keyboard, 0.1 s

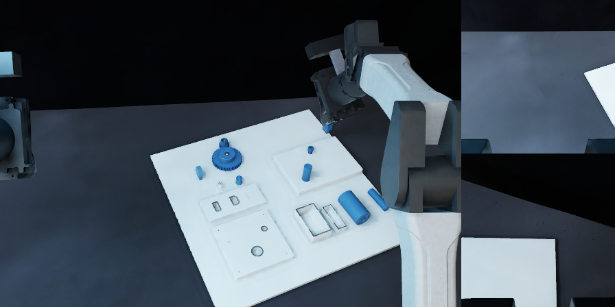R 208 649 720, -25 79 57, 91 -2 42, 9. L -286 482 433, -5 67 74, 100 -1 7, 23. Camera 709, 1 72 69, 100 -1 0

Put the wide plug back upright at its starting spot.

R> r1 x9
